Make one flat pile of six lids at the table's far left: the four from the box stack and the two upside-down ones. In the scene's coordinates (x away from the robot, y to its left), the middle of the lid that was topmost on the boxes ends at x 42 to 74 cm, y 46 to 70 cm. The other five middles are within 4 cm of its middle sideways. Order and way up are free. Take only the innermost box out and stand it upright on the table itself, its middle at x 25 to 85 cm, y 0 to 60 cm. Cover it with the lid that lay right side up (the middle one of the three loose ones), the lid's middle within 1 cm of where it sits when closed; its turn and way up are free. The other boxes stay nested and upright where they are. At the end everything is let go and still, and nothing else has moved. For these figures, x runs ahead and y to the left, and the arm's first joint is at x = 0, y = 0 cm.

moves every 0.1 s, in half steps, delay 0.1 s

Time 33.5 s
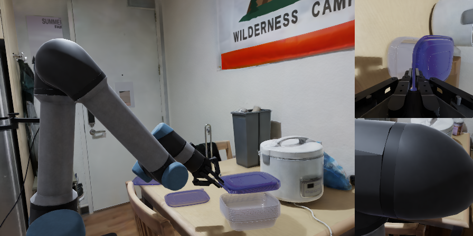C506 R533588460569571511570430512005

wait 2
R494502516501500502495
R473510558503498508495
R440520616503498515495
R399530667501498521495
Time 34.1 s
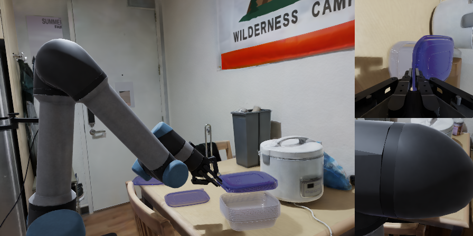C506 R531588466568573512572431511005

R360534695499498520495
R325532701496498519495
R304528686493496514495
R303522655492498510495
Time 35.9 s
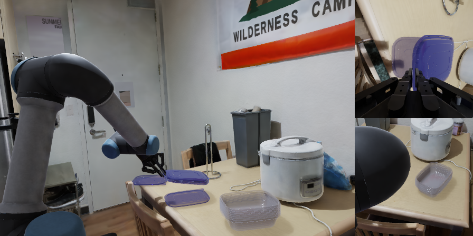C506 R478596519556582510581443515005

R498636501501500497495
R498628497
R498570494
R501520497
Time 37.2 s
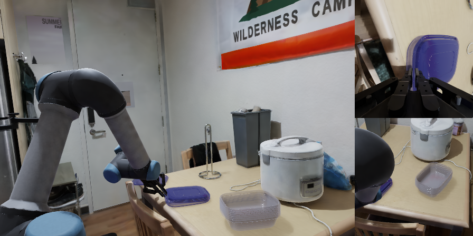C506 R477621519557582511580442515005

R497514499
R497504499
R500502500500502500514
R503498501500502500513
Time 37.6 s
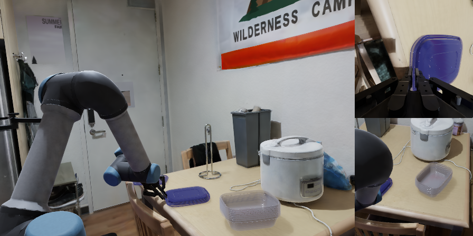C506 R477623519557582511580442515005

R503498501500500500513
hold
R496488501
R489480498
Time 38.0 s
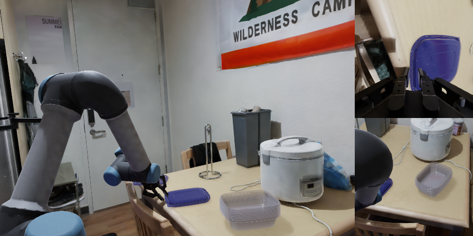C506 R477623519557582510580442515018

R487478499
R492474498502500499540
R498468501502500499540
R500460500502500499540
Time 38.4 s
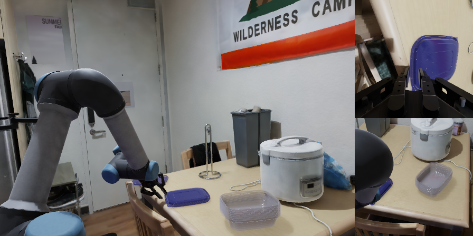C506 R475620518557582510580442515026

R501460502500500500528
R501460502501500502516
R501460502501500502505
R501460502
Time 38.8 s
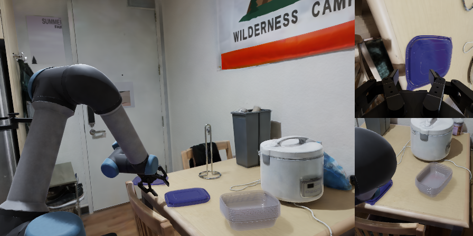C506 R475614518556582510581443515059

R501472502
R502482503
R502492503
R502492503
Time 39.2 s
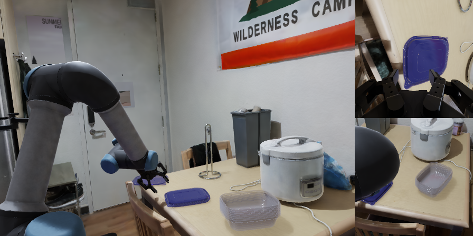C506 R475610518556582510581443515060

R501494502
R501494502
R501496502
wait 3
R512504497498500504500
R541516485491500515500
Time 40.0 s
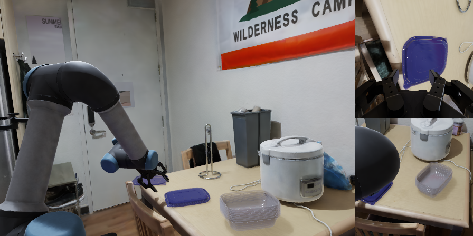C506 R475610518556582511581443515060

R578528470482500531500
R607534451479500548500
R619532434481502558500
R615520424488502563500
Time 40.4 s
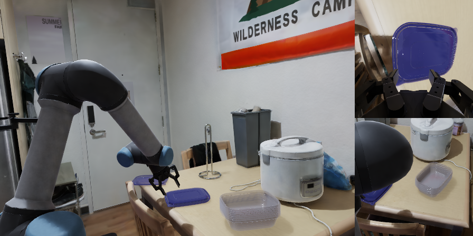C506 R489615512538593501591463520060

R599508425496504560500
R576496438504504550500
R549494458505504533500
R523494480504502514500
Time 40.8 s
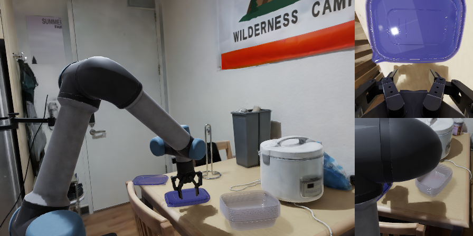C506 R506616500504600499598497518060

R506498494
hold
hold
hold
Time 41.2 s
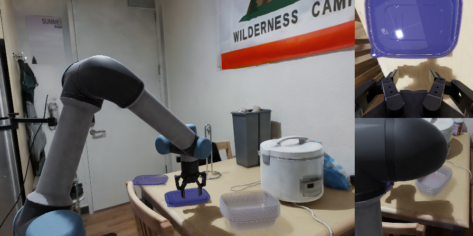C506 R507616499500600500598500518060

R500514500
R499524498
R497536499
R496538498
R497540499
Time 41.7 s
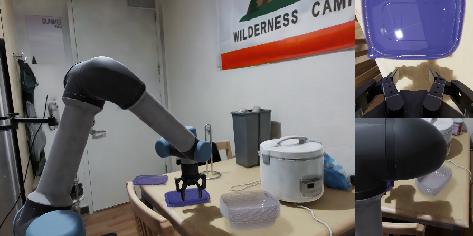C506 R508619499500600501598500517060

R494540499
R494534499
R494530502
R496524505
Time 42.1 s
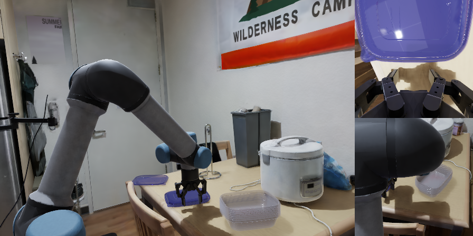C506 R507624499500600501598499517060

R493520514
R493512522
R489506531
R490506533
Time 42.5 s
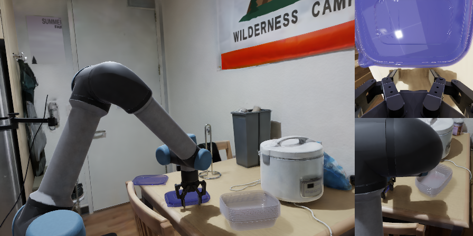C506 R507626501500600501598500517060

R490506535
R491508534
R491506534
R491508534
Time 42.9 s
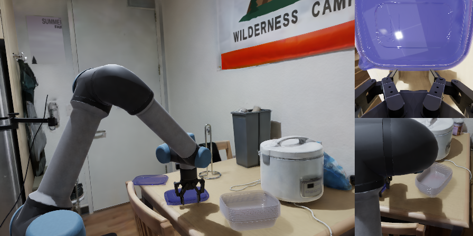C506 R506626507500600501598500517060

R492506524
R492508524
R490506525
R490508535
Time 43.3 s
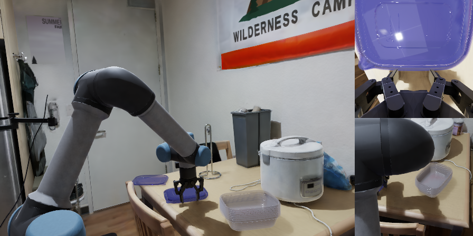C506 R505626512500600501599500517060

R490506535
R490508535
R490506533
R491508523
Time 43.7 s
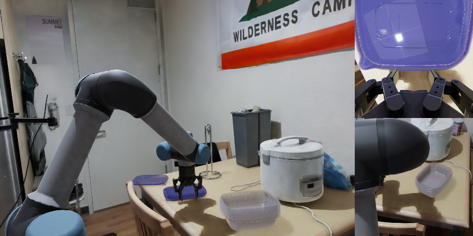C506 R504626518500600501599500517060

R492506524
R491508527
R490508535
R489508531
